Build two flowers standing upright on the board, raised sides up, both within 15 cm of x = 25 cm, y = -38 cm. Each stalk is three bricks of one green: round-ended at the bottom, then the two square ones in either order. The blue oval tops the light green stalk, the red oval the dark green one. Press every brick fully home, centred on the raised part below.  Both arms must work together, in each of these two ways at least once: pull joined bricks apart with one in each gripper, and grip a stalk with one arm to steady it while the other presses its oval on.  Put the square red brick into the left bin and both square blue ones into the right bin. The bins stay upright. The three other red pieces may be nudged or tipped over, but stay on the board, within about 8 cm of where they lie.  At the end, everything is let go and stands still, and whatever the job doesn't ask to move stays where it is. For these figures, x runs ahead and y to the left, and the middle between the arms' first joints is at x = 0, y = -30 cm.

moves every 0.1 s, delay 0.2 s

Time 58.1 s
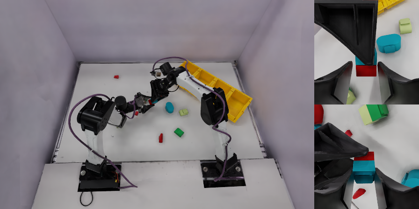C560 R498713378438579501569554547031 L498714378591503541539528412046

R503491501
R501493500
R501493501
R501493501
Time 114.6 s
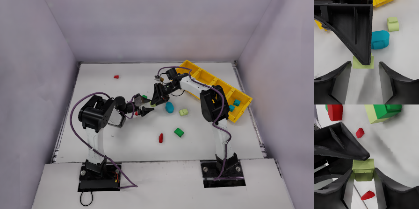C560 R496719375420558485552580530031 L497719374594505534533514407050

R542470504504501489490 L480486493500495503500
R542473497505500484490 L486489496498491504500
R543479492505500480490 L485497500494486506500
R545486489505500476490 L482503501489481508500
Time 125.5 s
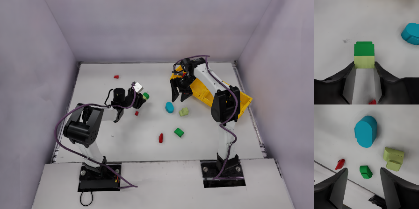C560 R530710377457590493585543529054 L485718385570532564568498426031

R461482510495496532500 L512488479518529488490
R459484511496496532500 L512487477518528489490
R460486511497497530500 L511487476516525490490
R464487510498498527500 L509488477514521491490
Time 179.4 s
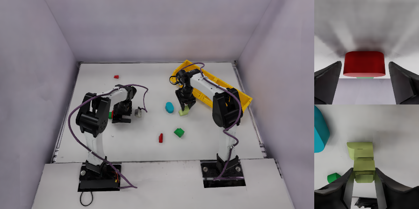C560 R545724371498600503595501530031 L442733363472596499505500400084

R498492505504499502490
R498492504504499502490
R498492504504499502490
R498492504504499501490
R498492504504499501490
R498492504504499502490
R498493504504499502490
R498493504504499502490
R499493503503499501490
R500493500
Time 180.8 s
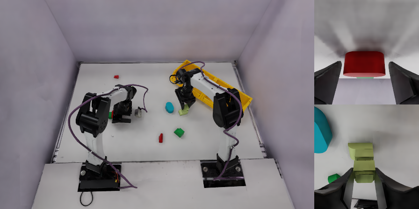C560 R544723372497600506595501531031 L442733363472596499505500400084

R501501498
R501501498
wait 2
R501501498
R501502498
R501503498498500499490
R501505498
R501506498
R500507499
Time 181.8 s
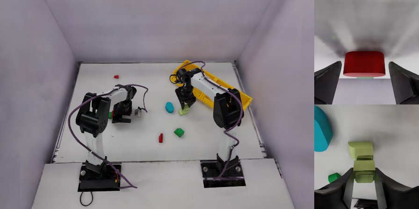C560 R544722372497600506595501531031 L442733363472596499505500400084

R500508499498500499490
R501510498497500499490
R501511498497500499490
R501511498497500499490
R501511498497500499490
R501511498497500499490
R501511498497500499490
R501511498497500499490
R501509498497500499490
R500506499
R500503500
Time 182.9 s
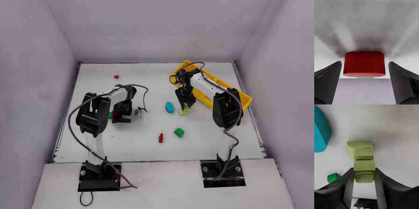C560 R545724371498600504595501532031 L442733363472596499505500400084

R500503500
R500503500
R500502500
R500502500
R500502500
R500502500
R500502500
R500502499
R501502499
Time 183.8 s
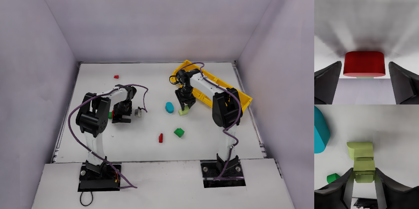C560 R545724371498600503595501532031 L442733363472596499505500400084

R499502501
R498501502501500500490
R498501503
R497501503
R497501504
R496501505
R495501506
R495501507
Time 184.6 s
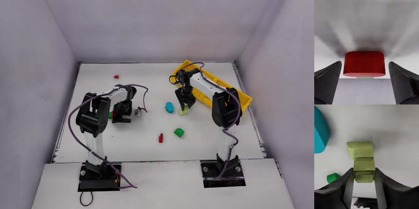C560 R545724371498600503595501532031 L442733363472596499505500400084

R495503506
R496504505
R496506504503500501490
R497508503503500501490
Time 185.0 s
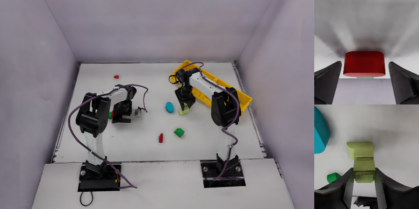C560 R545724371499600502595501532031 L442733363472596499505500400084

R497511503503500501490
R498513502503500501490
R498516502
R498518502
R498518502
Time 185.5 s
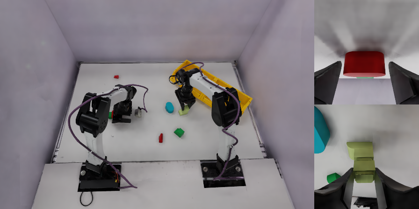C560 R545724371498600503595501532031 L442733363472596499505500400084

R498517502
R498517502
R498517502
R498517502
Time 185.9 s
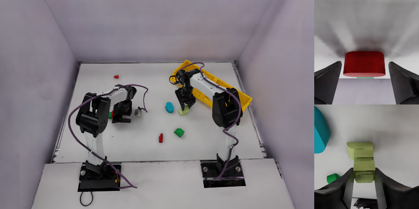C560 R545724371498600504595501532031 L442733363472596499505500400084

R498517502
R498517502
R498517502
R498517502
R498517502
R498517502
R498517502
R498517502
R499507501
R500497500
R500495500
R499493500
R498493502
R497492505503500501490
R497492506503500502490
R497492505503500502490
R497492504503500502490
R498492504503500501490
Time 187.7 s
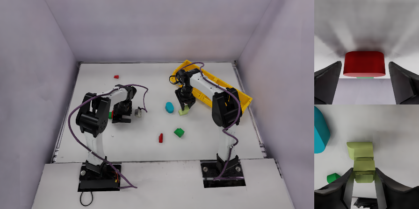C560 R545724371498600503595501532031 L442733363472596499505500400084

R498492504503500501490
R498492504503500501490
R498492504503500501490
R497492504503500501490
R498493504503500501490
R498493504503500501490
R498494502
R498494502
R498494502
R498495502
R499495501
R499496501
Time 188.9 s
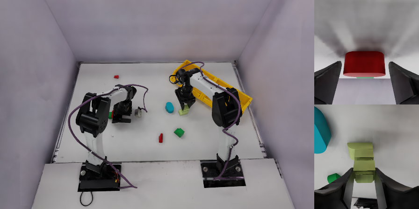C560 R544723372498600504595501532031 L442733363472596499505500400084

R499496500
R500498500
hold
hold
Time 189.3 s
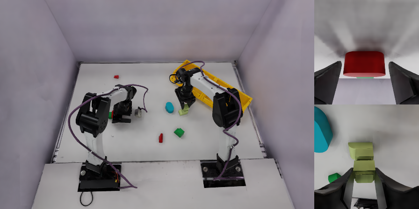C560 R544722372497600505595501532031 L442733363472596499505500400084

hold
R501501498
R501501498
R502502497498500499490
R502504497
R502505497
R502506497497500499490
R502508496497500499490
R502509496496500498490
R502510496496500498490
R502512496496500498490
R502512496496500498490
R502511496496500498490
R502512496496500498490
R502512496496500498490
R502511496496500498490
R502510496496500498490
R502507497497500499490
R502503498
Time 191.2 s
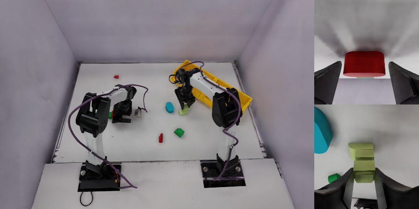C560 R544724372498600504595501532031 L442733363472596499505500400084

R501502498
R501502498
R501502498
R501502498
R501502498
R500502499
R500502499
R500502499
R500502499
R500502499
R500502500
R499502500501500500490
R499503500
hold
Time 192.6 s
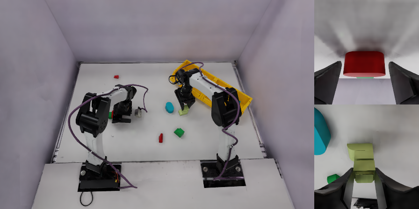C560 R544724372499600503595500532031 L442733363472596499505500400084

R499501501
R499502501
R499504501
R499506501
R499509501
R499511501
R499514501
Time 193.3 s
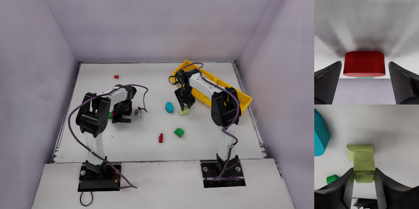C560 R544725372499600503595500532031 L442733363472596499505500400084

R499514501
R498514501
R499514501
R499513501
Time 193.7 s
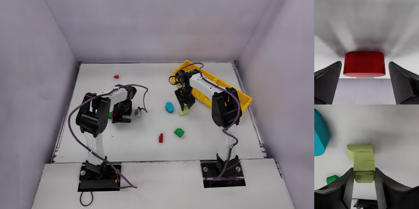C560 R544725371498600504595501532031 L442733363472596499505500400084

R499513501
R499513501
R498513501
R499513501
R499513501
R499514501
R499514501
R499513501
R499513501
R499507501
R499500500
R499500501500500500518 L499500500500499500460
R499501501500500500518 L500500500500499500460
R499501501500500500517 L500500500500500500460
R499497501 L500500500500500500460
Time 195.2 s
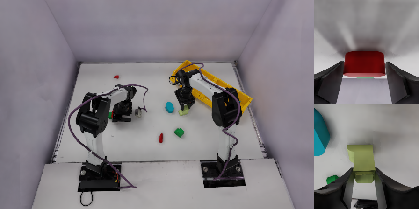C560 R545726371498600503595500532039 L442733363472596499505500400068

R498492502 L500500500500500500460
R498491503503500501500 L500500500500499500460
R498491503503500501500
R498476503504500502500 L500485499
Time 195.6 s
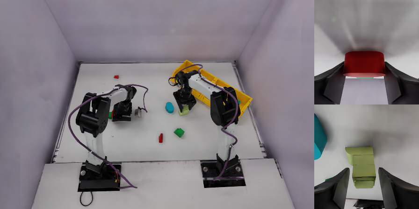C560 R545728371499600501595500532048 L442733363472596499505500400063

R498461503504500503500 L500469499
R492447502511500508500 L501459500503495497490
R485438501517500513500 L503453500506490494490
R480441497522501516500 L506459499508484491490
R474451495523501518500 L508468499508479489490
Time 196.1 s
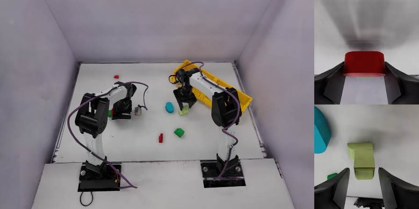C560 R544721372497600505595501532048 L442727364473596500506502400063

R469465497522501519506 L512479499507477487490
R466473501522502520506 L515485500507476486490
R465474505523502521505 L517486502507475484490
R464471507525502522500 L518486504508475483490
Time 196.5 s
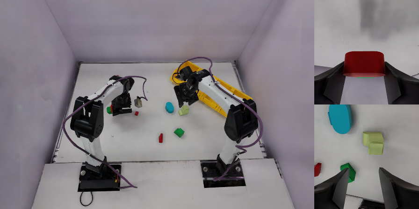C560 R539707367483596524594508534052 L444718365481598504523509403063

R462467509527502523500 L519485506509474482490
R461465510528503523500 L520486507509474482490
R459465512528503524500 L522487510509475481490
R458465513528503524500 L522487512510475480490
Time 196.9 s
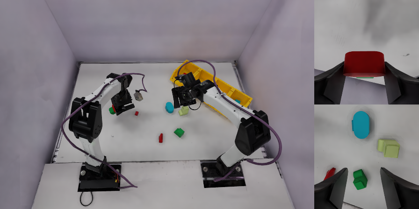C560 R532703364469586541592517536054 L448716364492599506546509411063

R456465518528504524500 L522488513509475479490
R454464521529505524500 L522487514509475479490
R454471532526505522500 L523488513508476478490
R456478541524505520500 L523490513507476478490
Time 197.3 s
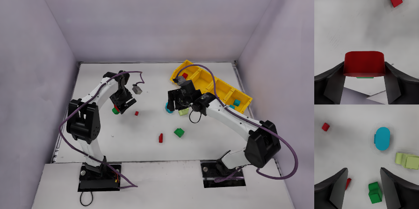C560 R521699362454569555588526541054 L452714365504599511566505425063

R468480539519505516500 L519492510505482482490
R479486530513505511500 L518493509504483482490
R489486517509504508500 L519494509504482481490
R492483512508503507500 L520493510503480479490
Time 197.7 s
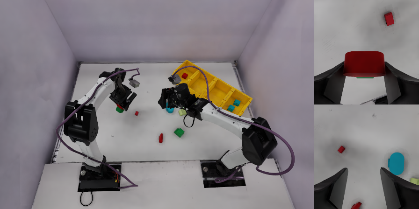C560 R511697369447553566584530544054 L456712368516597517580497440063

R494486510506502505500 L521491511503479477490
R495489508505502504500 L523489513503479476490
R496491507504502504500 L524490512503479475490
R497493505503501503500 L524489512502480474490
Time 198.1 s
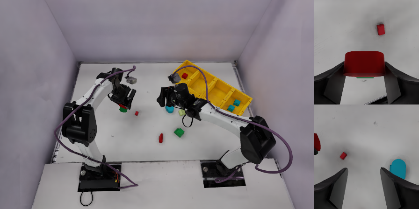C560 R509695371446548569584531544054 L460712369527594521589485456063

R498496503 L524488513502481473490
L524486515501482473490
R500502500 L525486515500482472490
R500503500 L526485515500483472490
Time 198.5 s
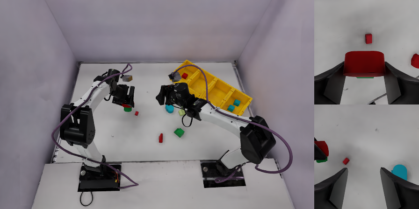C560 R508692373445543571583533544054 L464712370539588526591467475063

R500503500 L526485514499484472490
R500503499 L525483515499485471490
L525481515498486471490
L525481515497487471490
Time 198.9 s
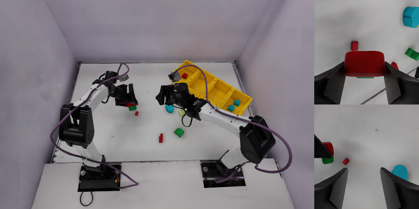C560 R508692373445544571583533544054 L470712371552580529585447494063

L525481515496488470490
L525482514495490470490
L525484514494491470490
L525485514492492470490
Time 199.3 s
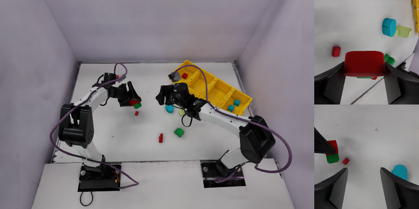C560 R508693373445544571583533544054 L475710374564569533571430510063

L525488513490493471490
L526490512489495471490
L526489511488497471490
L528488510488499471490
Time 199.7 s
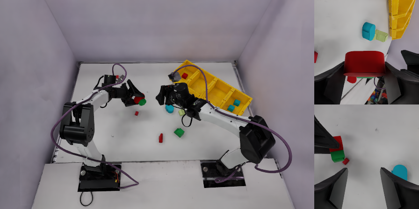C560 R508693373445544571583533544054 L481708377575556535550417524063

L529487510487500472490
L531486508487502473490
L532485505488504475490
L527486502491505479490
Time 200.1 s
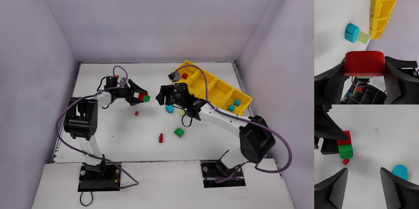C560 R508693373445544571583533544054 L487707382584542534527413540063

L522486502493505483490
L519486501496505486490
L517487501498506488490
L517488501499506490490
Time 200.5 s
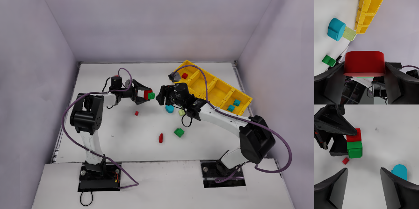C560 R508693373445544571584533544054 L494706384590531530512415552063

L516488502500506491490
L515488502501505491490
L515489501501505491490
L512491500502505493490
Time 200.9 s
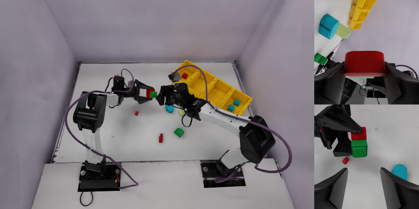C560 R508693373445544571584533544054 L497705385593526527507418557063

L509491499503505495490
L507491498504505496490
L506491498505505496490
L505493497505504497490
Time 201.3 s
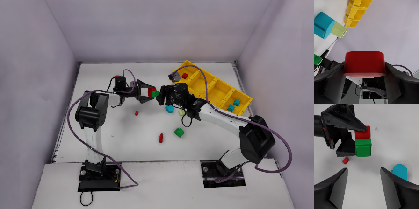C560 R508693373445544571584533544054 L499705386594524526504420560063

L505494497505504497490
L505495497505504497490
L504497498504503498490
L502498499502502499490
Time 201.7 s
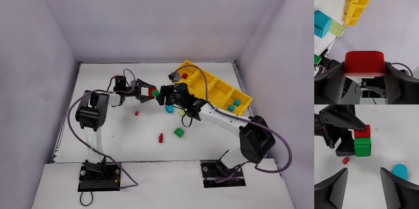C560 R508693373445544571584533544054 L500703385595521524503419558063

hold
hold
hold
hold
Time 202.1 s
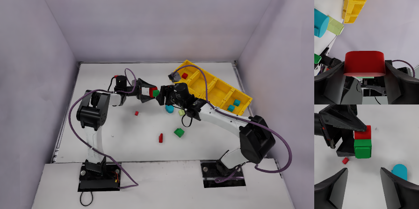C560 R508693373445544571584533544054 L501703385596519522503417556063

hold
R494503507
R489506513
R487507515
R485504518
R484495519503500503500
R484489519505500505500
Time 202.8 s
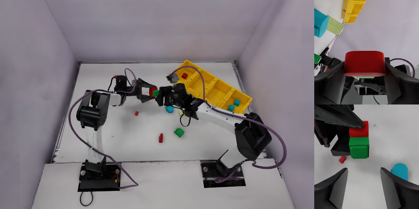C560 R507698374447548569585532543054 L501703385596519522503417556063

R485488518505500505500
R488490516504500504500
R488490515504500504500
R488489516504500504500
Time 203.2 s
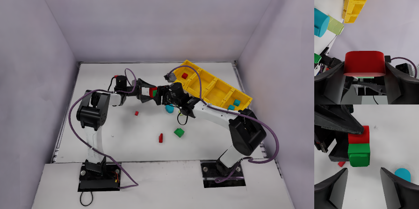C560 R505700377446548569584532543054 L501703385596520522504418557063

R488490516504500504500
R489490515504500503500
R491489513504500503500
R492488511503500503500
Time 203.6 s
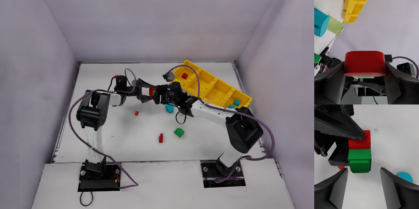C560 R503701379446548570584532543054 L501703385596520522504418557063

R493487510503500503500
R493488510503500503500
R494490509503500503500
R496493507502500502500
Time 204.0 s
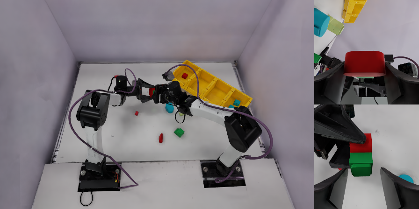C560 R502700380446547570584532543054 L501703385596520522504418557063

R498495505
R499496503
R500497502
R501499502
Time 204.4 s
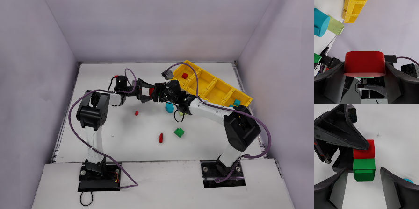C560 R501699381445545571584533544054 L501703385596520522504418557063

hold
hold
hold
R500501500500500500460
R500500500500500500460
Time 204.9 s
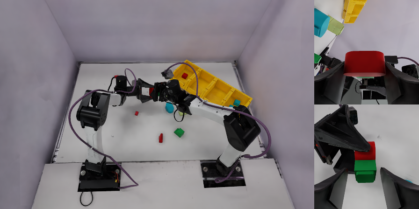C560 R500698382445544571584533544054 L501703385595520522504418557063

R500500500500500500460
R500500499500500501470
R500500500500500501470
R500500500500500500470
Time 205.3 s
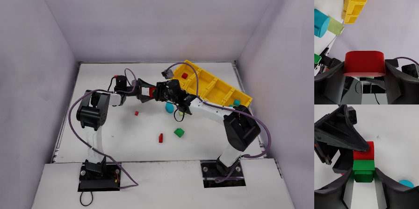C560 R501698382445544571584532544031 L501703385595520523503418557063

L500499500501500500516
L500499500501500500516
L500499499501500500516
hold
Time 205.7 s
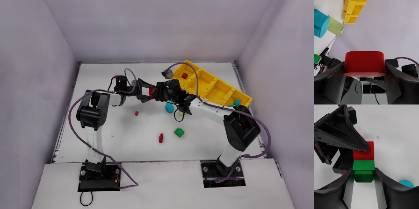C560 R501698382445544571584532544031 L501703385595520523503418557069

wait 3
R502499497
R504497495
R504497495
R504498495
R504498495
R504498495
R504498495
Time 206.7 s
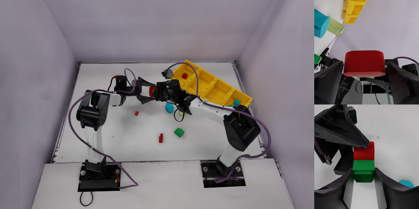C560 R501698382445544571584533544031 L501703385595520523503417556078

R504498495
R504498495
R503497496
R502497497 L500501500499500500460
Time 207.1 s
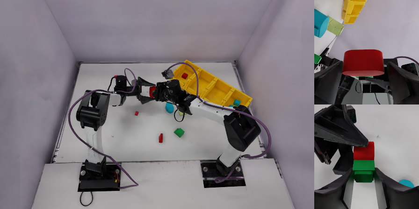C560 R501698382445544571584532544031 L501703385595519523503417556078

R501500498 L500501500499500500460
R501503499 L500501500499500500460
L500501500499500500460
L500501500499500500460
